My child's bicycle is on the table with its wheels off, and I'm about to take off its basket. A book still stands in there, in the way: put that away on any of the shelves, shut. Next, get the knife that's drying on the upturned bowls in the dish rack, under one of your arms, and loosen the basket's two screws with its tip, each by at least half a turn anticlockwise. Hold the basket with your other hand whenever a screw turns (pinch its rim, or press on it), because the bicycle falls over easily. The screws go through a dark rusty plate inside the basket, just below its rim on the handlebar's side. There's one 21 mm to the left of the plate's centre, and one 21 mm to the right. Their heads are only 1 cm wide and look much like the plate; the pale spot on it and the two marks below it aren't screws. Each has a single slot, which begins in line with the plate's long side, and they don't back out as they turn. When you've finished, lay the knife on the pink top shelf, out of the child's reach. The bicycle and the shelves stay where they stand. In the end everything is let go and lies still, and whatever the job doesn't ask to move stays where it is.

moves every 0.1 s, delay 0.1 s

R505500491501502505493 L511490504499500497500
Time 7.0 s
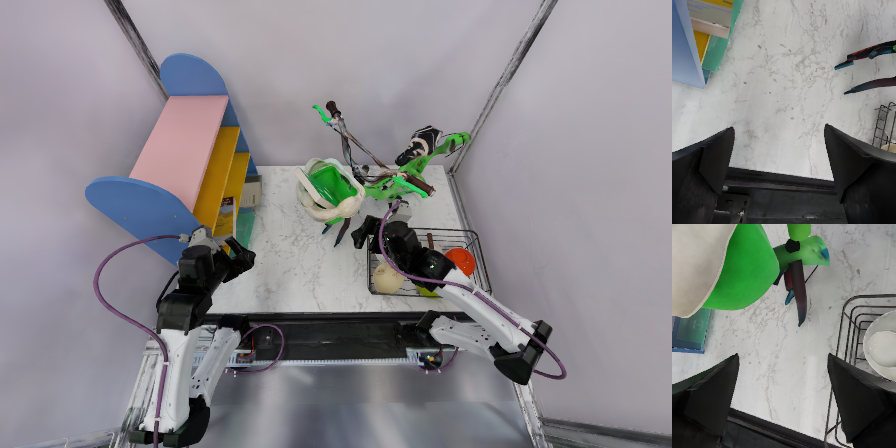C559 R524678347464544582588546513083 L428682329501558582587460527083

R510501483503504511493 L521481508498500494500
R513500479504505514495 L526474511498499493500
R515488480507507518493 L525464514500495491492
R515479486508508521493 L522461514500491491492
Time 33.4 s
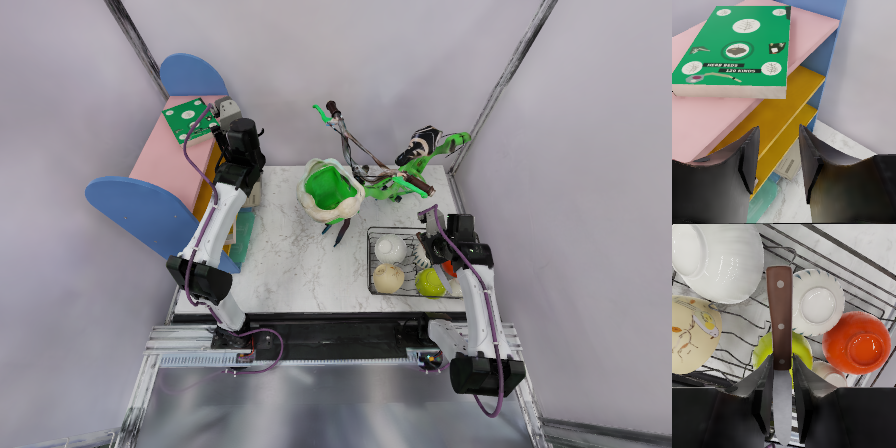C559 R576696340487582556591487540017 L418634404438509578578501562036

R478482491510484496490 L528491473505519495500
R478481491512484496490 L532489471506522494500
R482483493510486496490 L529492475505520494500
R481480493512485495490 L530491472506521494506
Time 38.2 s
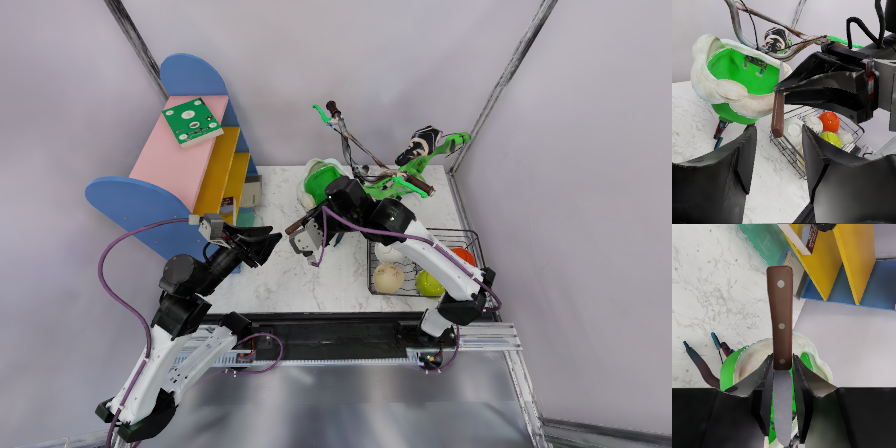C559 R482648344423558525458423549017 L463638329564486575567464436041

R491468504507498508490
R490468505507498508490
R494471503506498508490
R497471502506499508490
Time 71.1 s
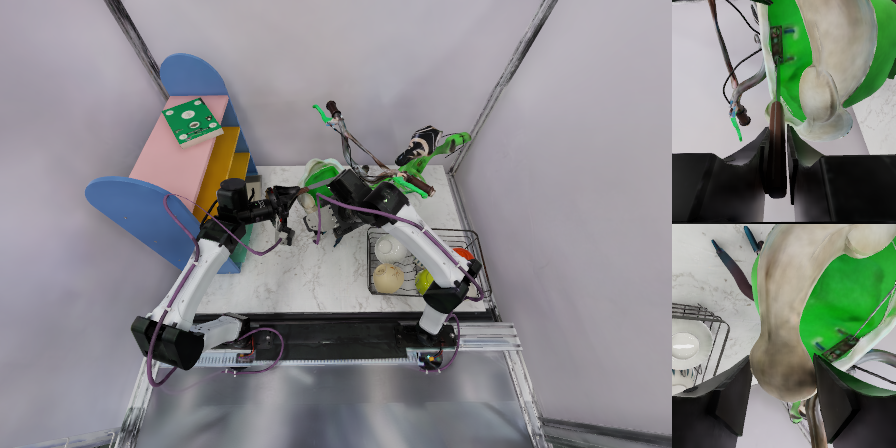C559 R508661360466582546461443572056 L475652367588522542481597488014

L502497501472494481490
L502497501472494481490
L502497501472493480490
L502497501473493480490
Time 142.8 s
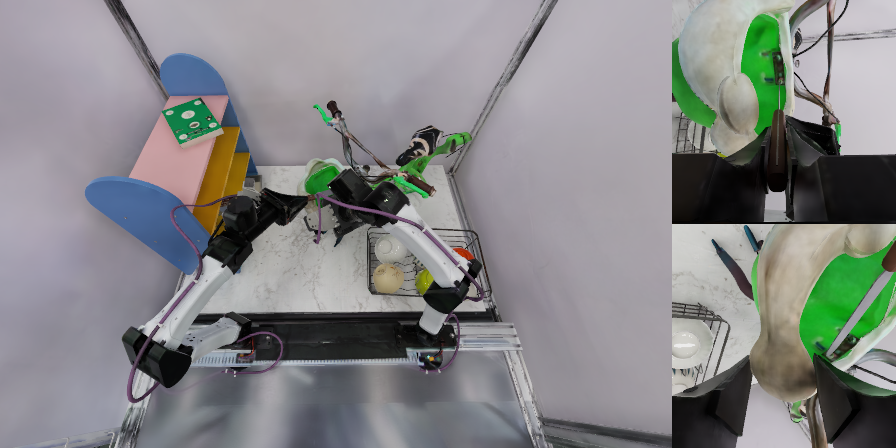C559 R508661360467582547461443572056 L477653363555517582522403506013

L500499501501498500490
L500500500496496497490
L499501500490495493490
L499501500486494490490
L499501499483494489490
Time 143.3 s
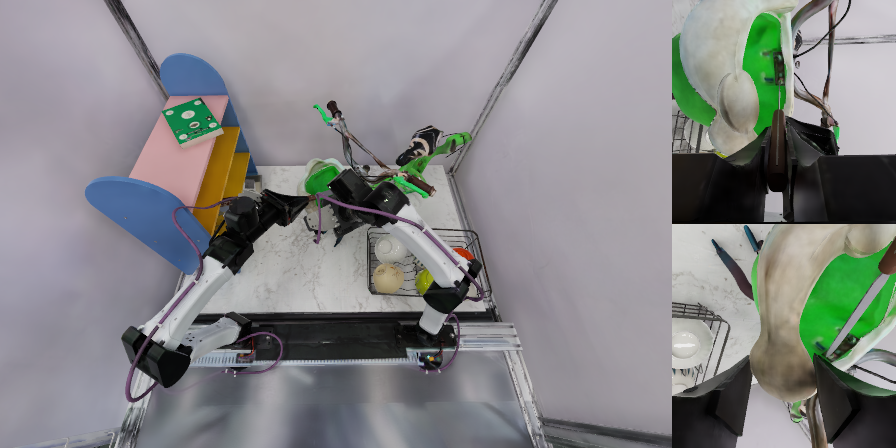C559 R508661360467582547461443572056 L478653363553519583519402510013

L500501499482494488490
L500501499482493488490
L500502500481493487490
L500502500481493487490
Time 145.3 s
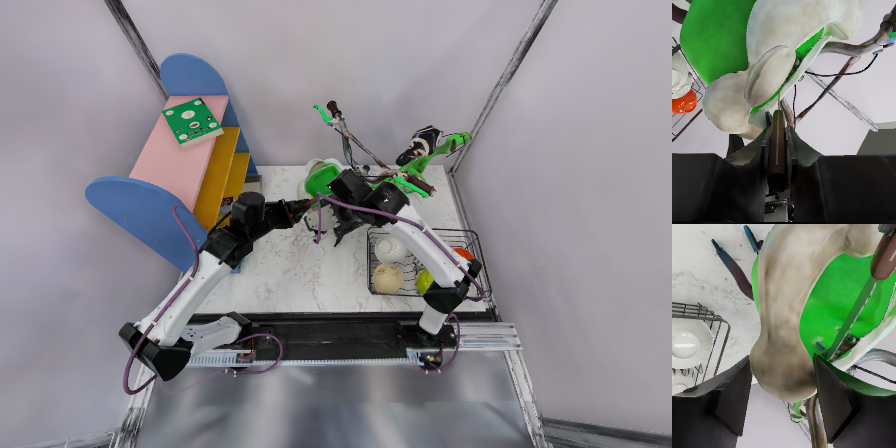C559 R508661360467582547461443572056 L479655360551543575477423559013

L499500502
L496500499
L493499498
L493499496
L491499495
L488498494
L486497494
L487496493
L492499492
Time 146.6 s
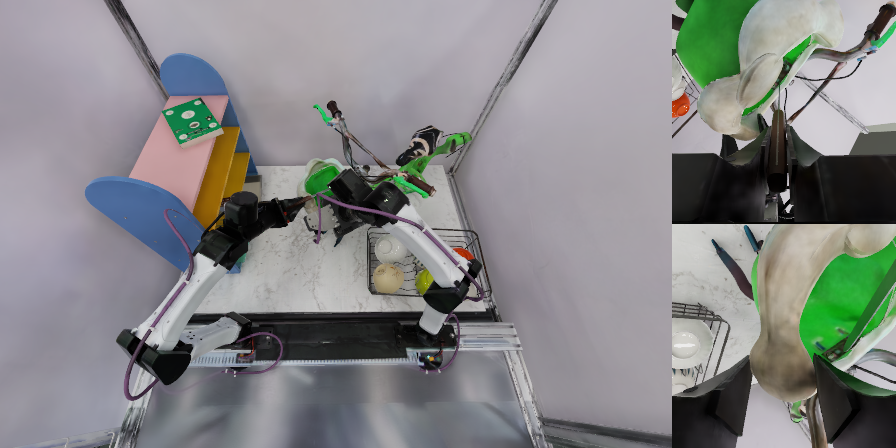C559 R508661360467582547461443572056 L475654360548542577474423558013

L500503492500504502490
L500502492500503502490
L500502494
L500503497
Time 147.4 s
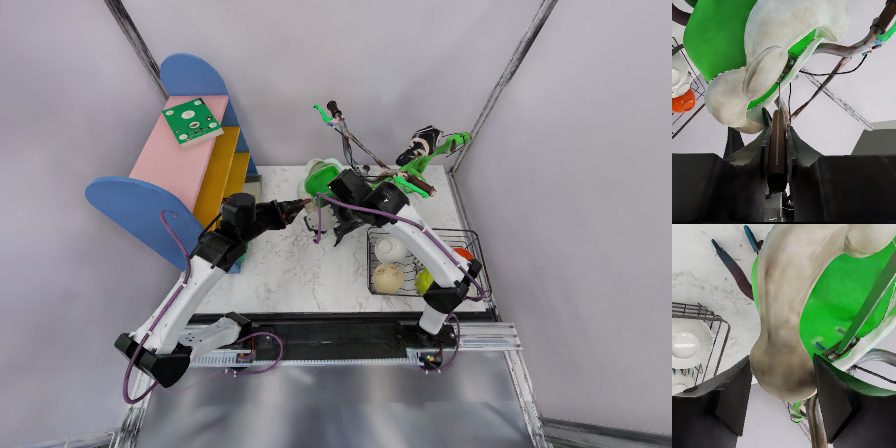C559 R508661360467582547461443572056 L475653358550542576476423559013

L500503501
L500503501
L500503501
L500503501
L500503501
L500503501
L500503501
L500502501
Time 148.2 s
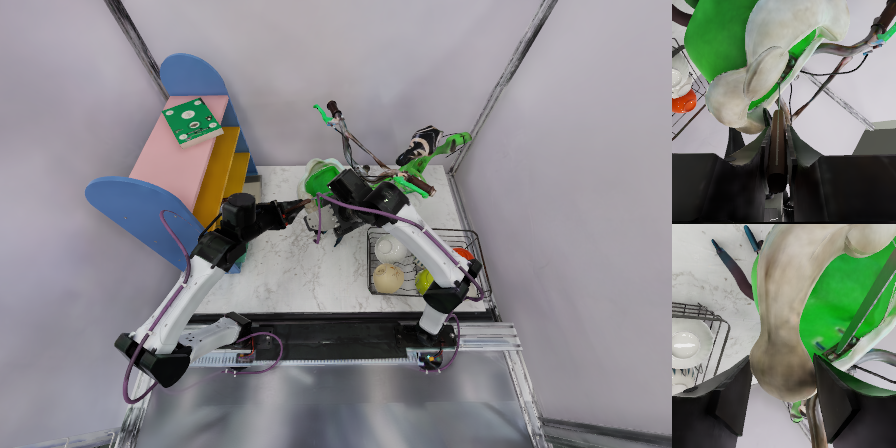C559 R508661360467582547461443572056 L475654358550542576476423559013

hold
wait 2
L501499503505501503490
L501498504510503508490
L502497506515504511490
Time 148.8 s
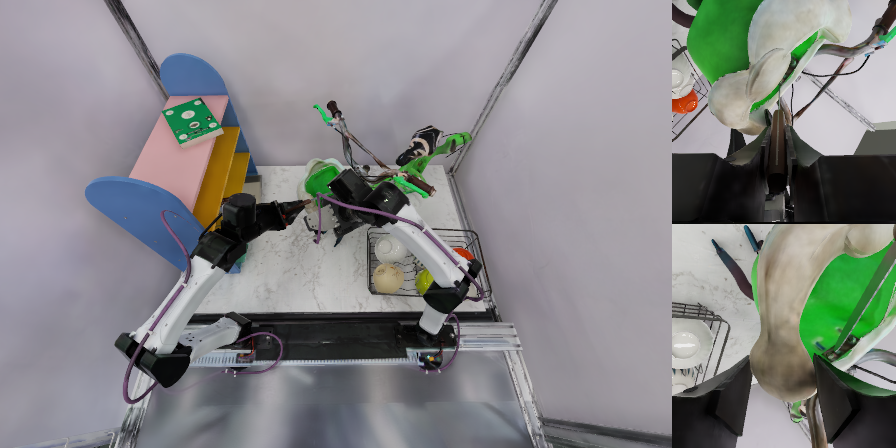C559 R508661360467582547461443572056 L475654358550543575478422559013

L502494506519505513490
L502492507521506514490
L502490507522506515490
L503488506522506515490
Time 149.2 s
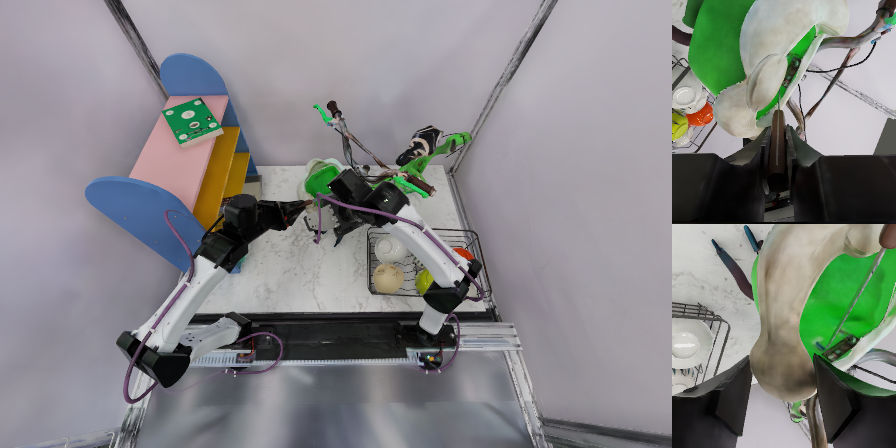C559 R508661360467582547461443572056 L475655359550539578490413549013

L502488507523506515490
L502489507522506515490
L503490507522506515490
L504490504518504512490
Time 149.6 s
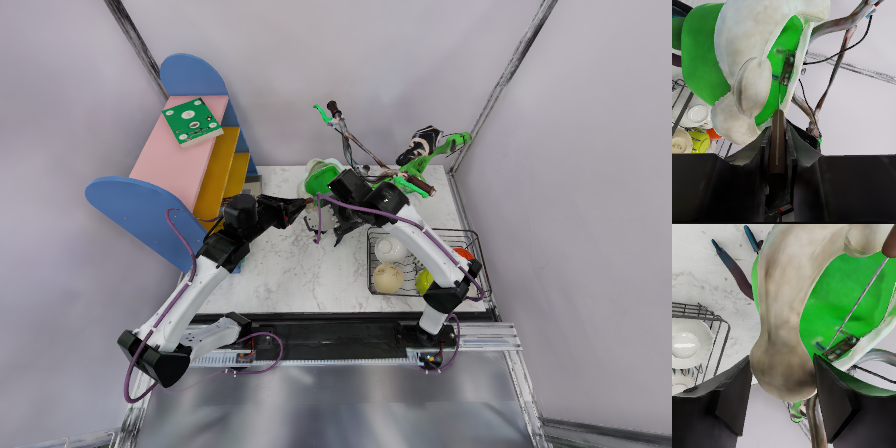C559 R508661360467582547461443572056 L476654361550531581506406533013

L505492503514503509490
L504494502509501506490
L503495501506501503490
L503495501504500502490
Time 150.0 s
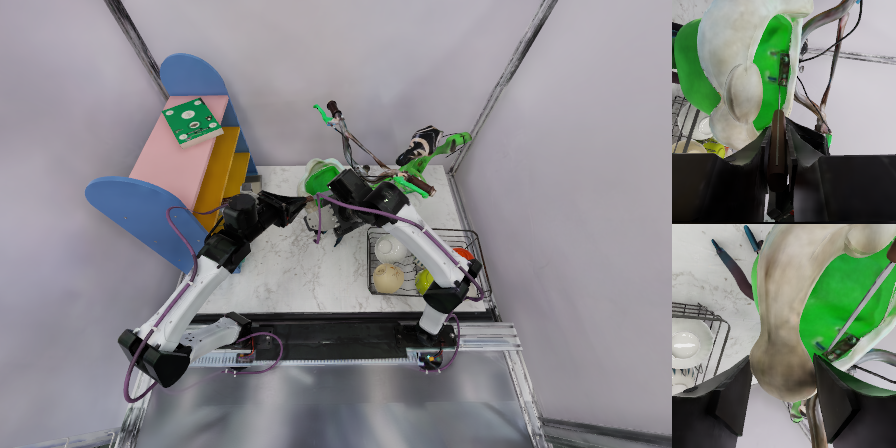C559 R508661360467582547461443572056 L476653361550527582515404522013

L502496501503500501490
L502496501
L502495501
L502496501
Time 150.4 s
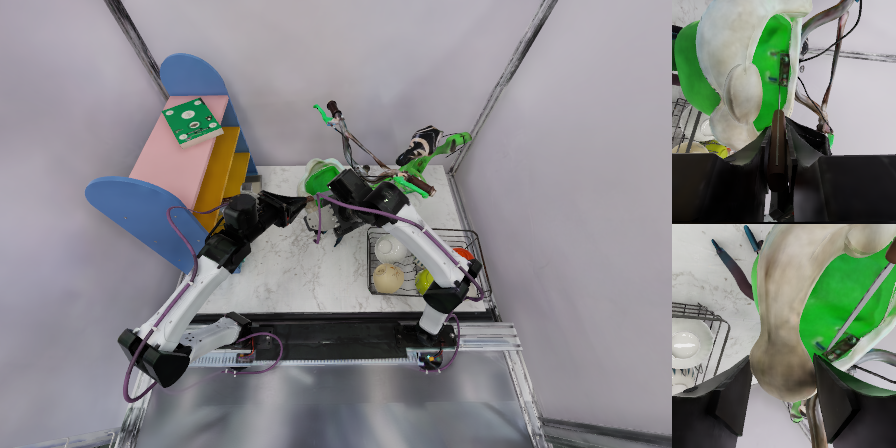C559 R508661360467582547461443572056 L476653361549526583516404521013

L501496501
L501497501
L500498501
hold
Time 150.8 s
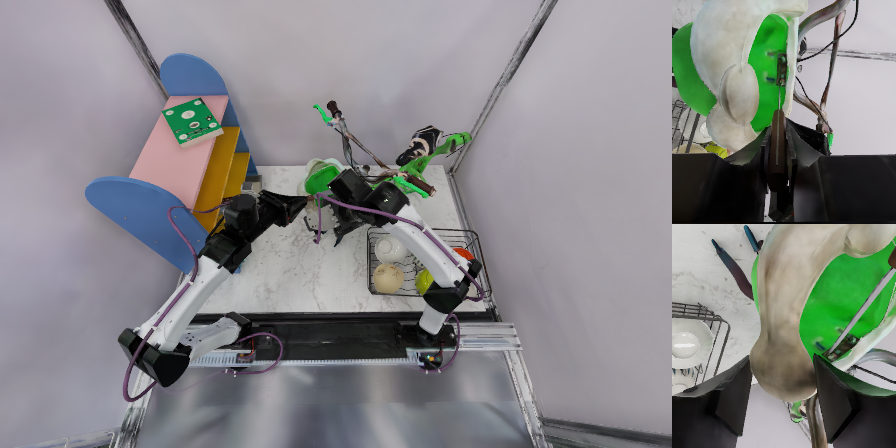C559 R508661360467582547461443572056 L477652362549525583516403520013

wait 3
L500498500500499498490
L501498500
L501498500
hold
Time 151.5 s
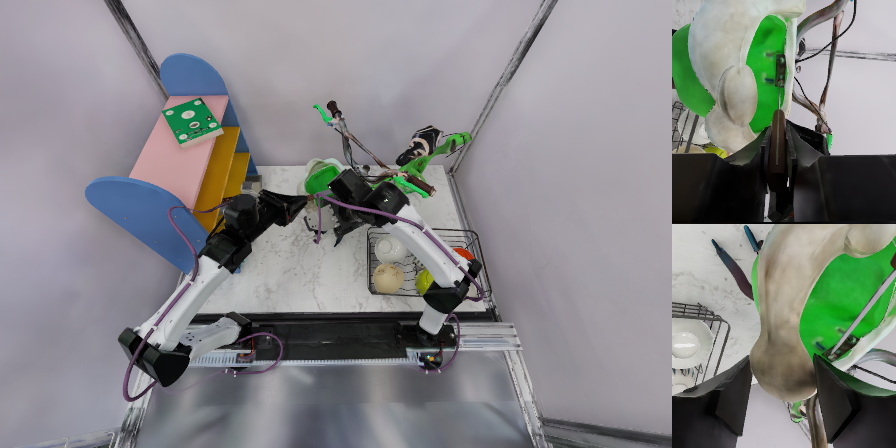C559 R508661360467582547461443572056 L477652362549525583516403519013

hold
hold
hold
L501501499501500502490
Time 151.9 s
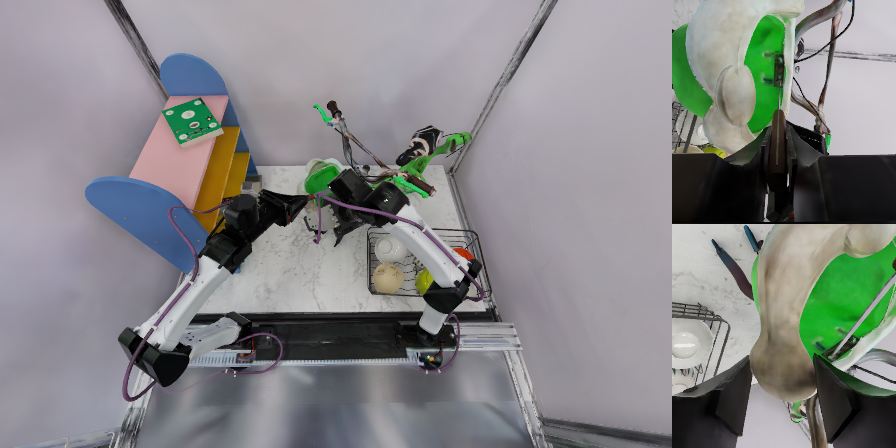C559 R508661360467582547461443572056 L477651362549524584515403519013

L500501499502501504490
L500501499502501504490
L499501500502501504490
L499501500502500503490
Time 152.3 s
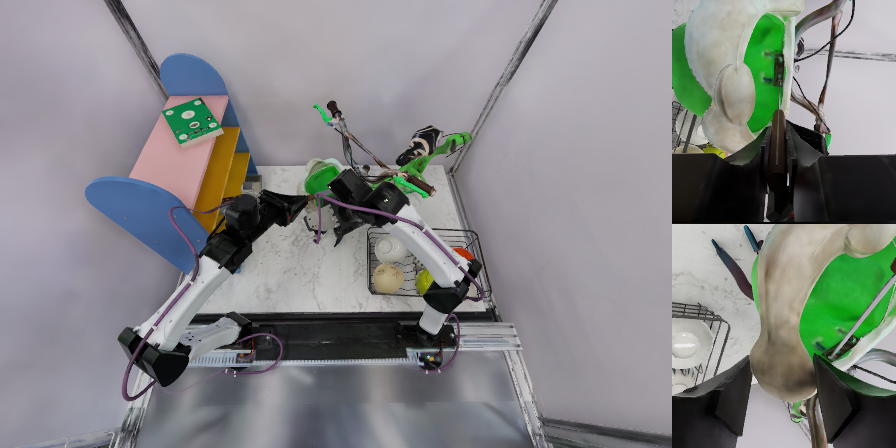C559 R508661360467582547461443572056 L477651362549524584516403519013

L499501500502500503490
L499501500502500503490
L498501501
L499500500
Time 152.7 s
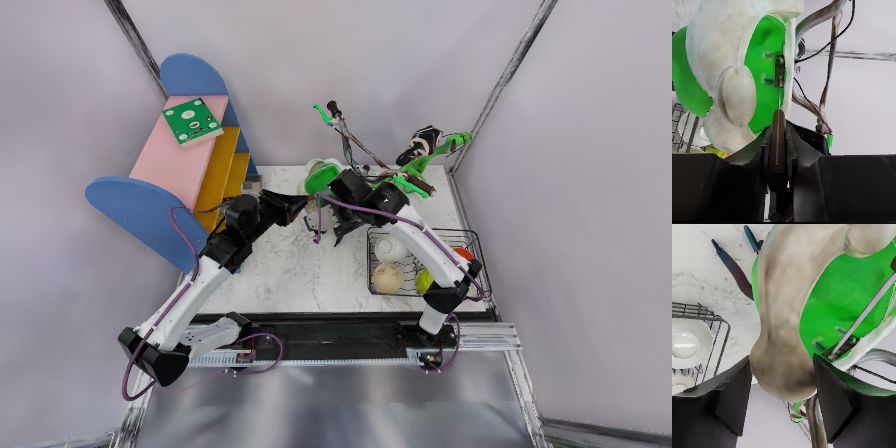C559 R508661360467582547461443572056 L477652362549524584517403518013

hold
hold
hold
L501499499
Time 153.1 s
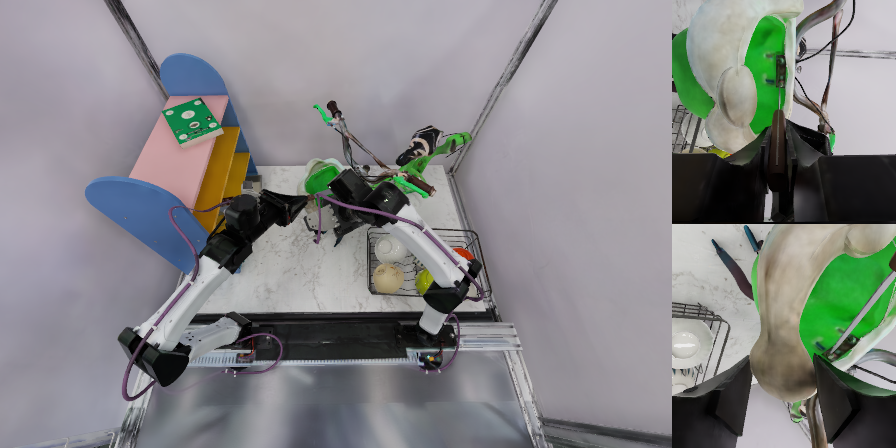C559 R508661360467582547461443572056 L477652362549524584519403517013

L503499498499501499490
L503499498
L502499498
L502499498
L502499499
L502499499
L502499499
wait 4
L501499499
L502499499
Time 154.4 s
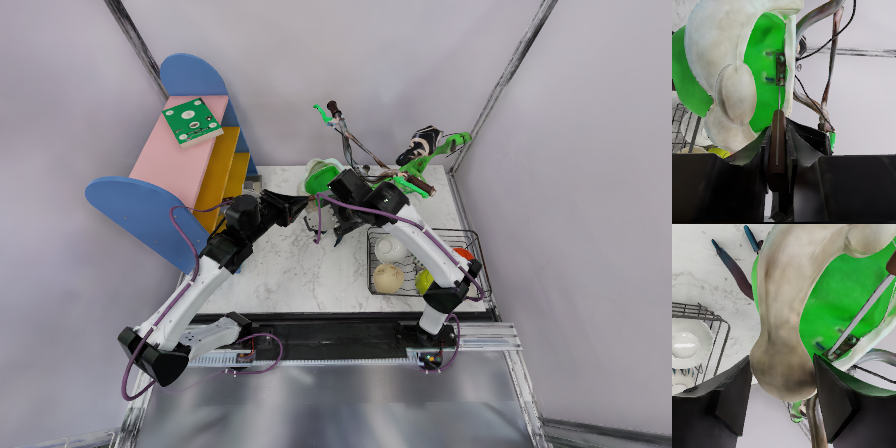C559 R508661360467582547461443572056 L478652362549524584519403517013

L502499499
hold
hold
hold
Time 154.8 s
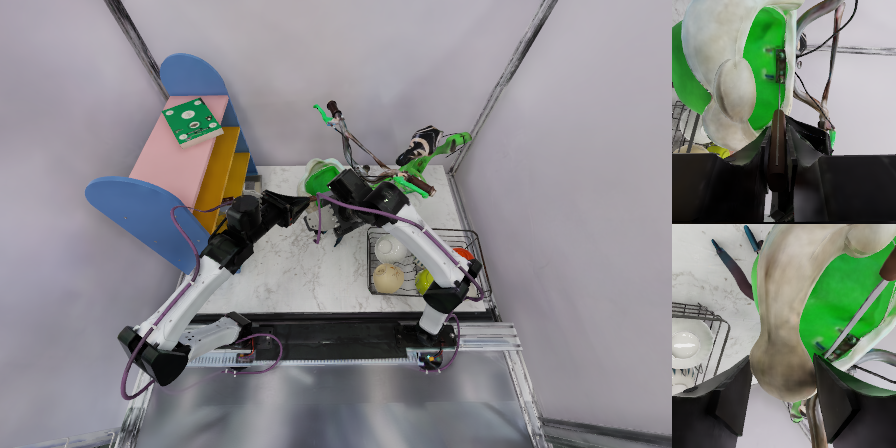C559 R508661360467582547461443572056 L479652361550524583518403517013

hold
hold
hold
hold
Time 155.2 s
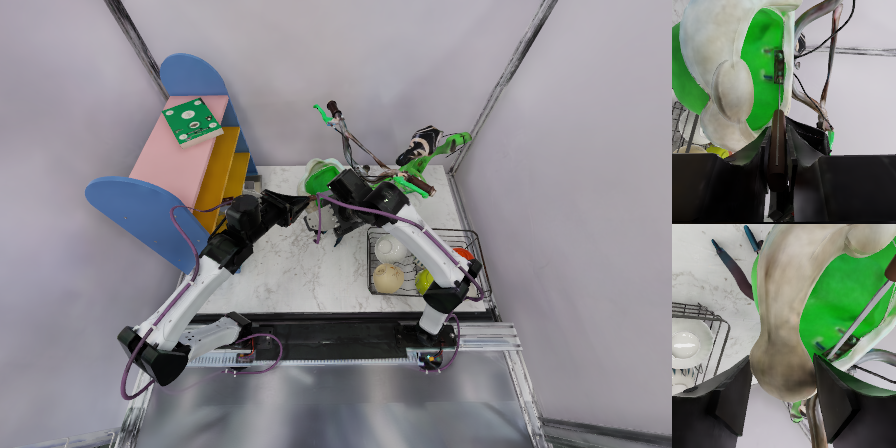C559 R508661360467582547461443572056 L478651361550524583518403517013

hold
L497501502501498501490
L495501504501497502490
L496501503502497503490
L497501503502497503490
L497501503502497503490
L496501503502497503490
L496501503502497503490
L496501504501497502490
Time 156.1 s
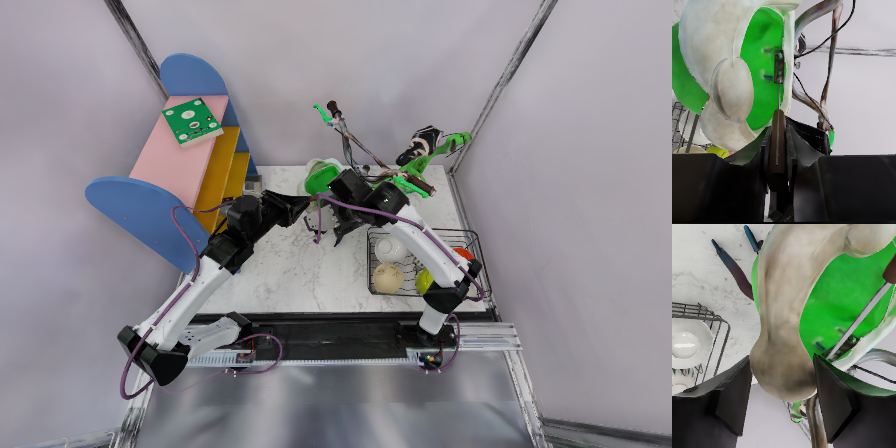C559 R508661360467582547461443572056 L479651361549524584518403517013

L495501504501497502490
L496501503501498502490
L496501503
L497501503
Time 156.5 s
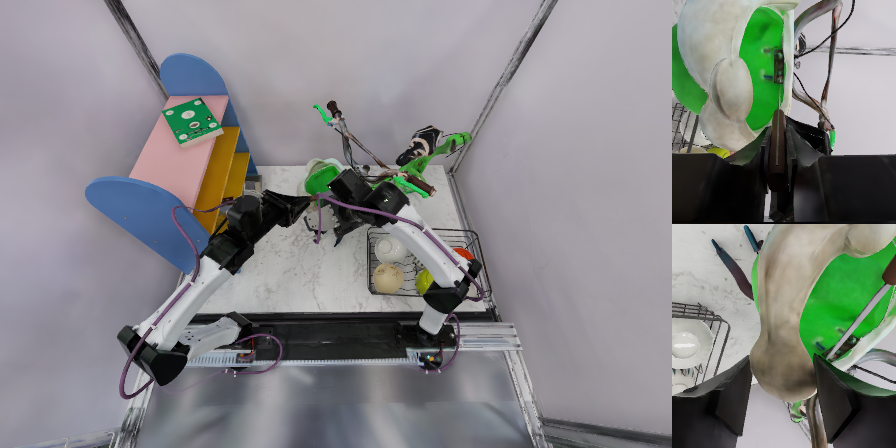C559 R508661360467582547461443572056 L479651361549524584519403516013

L497501502
L497502502
L497502502
L497501502
L497502502
L497501502
L497501502
L498502502
L498501502
L498501501
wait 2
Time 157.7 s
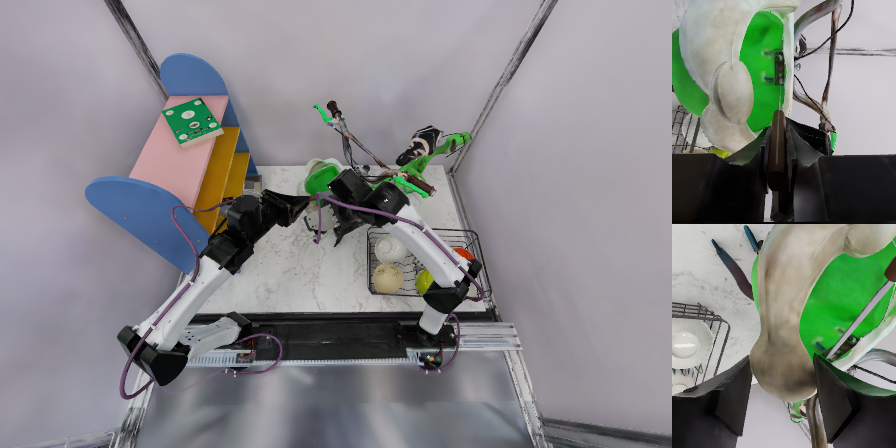C559 R508661360467582547461443572056 L478651361548524584520403516013

hold
hold
hold
L502501499
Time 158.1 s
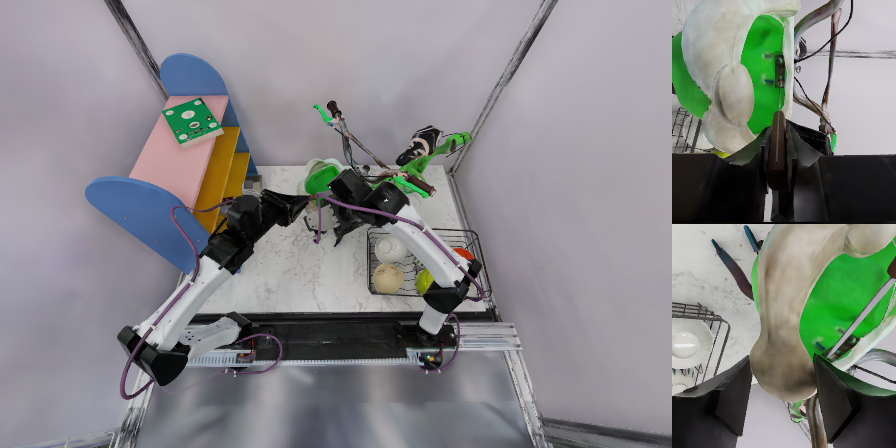C559 R508661360467582547461443572056 L478651362547524585520403516013

L502501499
L502501499
L508500494500505499490
L511500492499507499490
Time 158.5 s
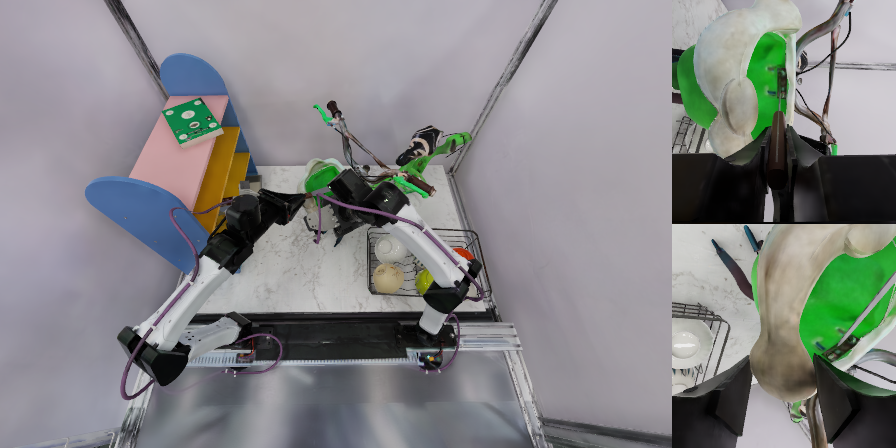C559 R508661360467582547461443572056 L475651364542524588520404517013

L511500492499506499490
L507500495500504499490
L503499498500501499490
L502499499
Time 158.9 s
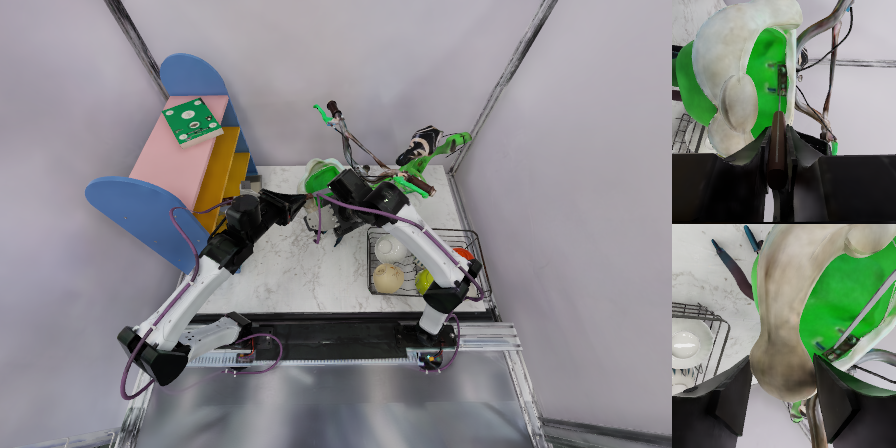C559 R508661360467582547461443572056 L476652363543524587521404517013

L502499499
L502499499
L502499499
hold
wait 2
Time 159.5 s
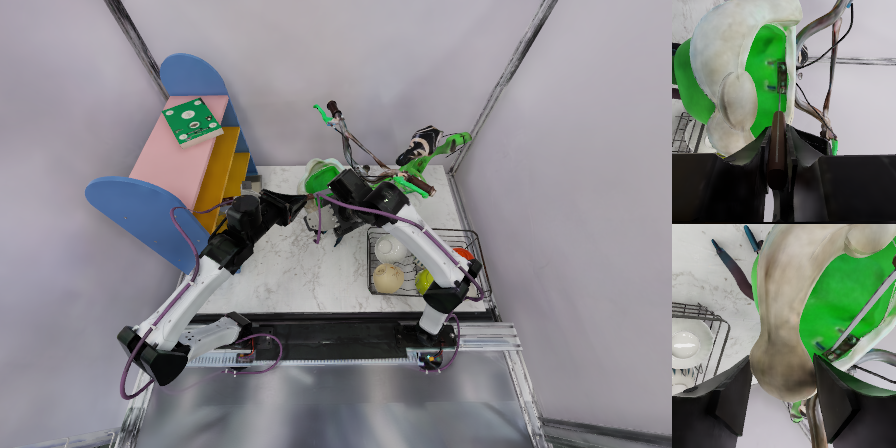C559 R508661360467582547461443572056 L477652363544524586521404517013

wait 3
L500499500500499498490
L501498500499498498490
hold
hold
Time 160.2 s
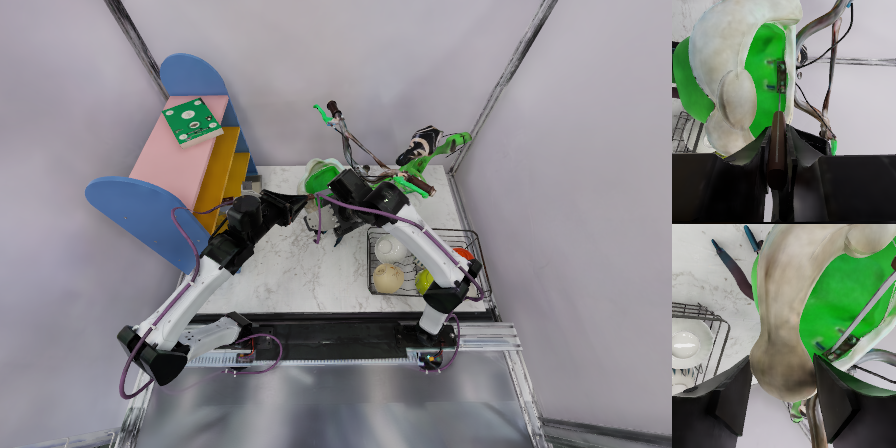C559 R508661360467582547461443572056 L477651362544524587520403517013

hold
hold
hold
hold
